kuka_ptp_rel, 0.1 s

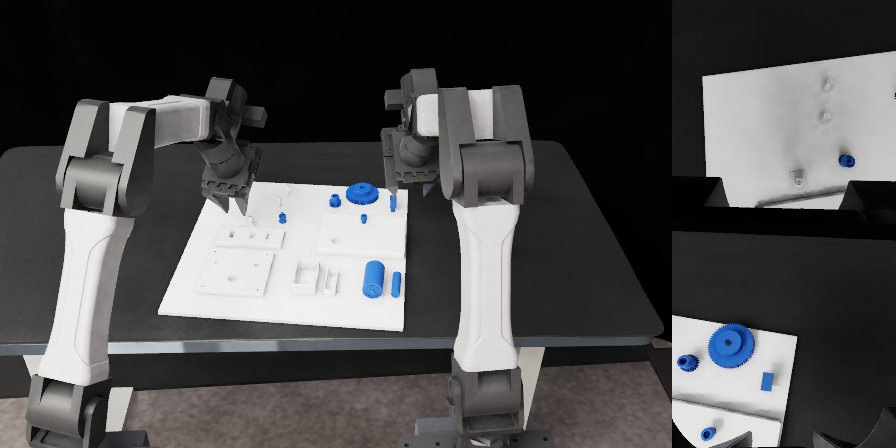R joints 3 113 86 -23 0 0, 492 -224 80, 64 3 -77, 5 -100 0, 52. L joints -19 127 105 -36 0 0, 494 85 55, 50 -16 -85, -32 -95 -1, 30. Camera -542 -43 776, 81 -4 -59, -5 -100 0

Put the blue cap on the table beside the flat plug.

R: PTP_REL {A1 1.30, A2 1.87, A3 2.09, A4 0.23, A5 -0.07, A6 -0.24}
R: GRIP(51.8)
L: PTP_REL {A1 -1.26, A2 2.09, A3 3.76, A4 -2.30, A5 0.33, A6 0.21}
L: GRIP(30.0)
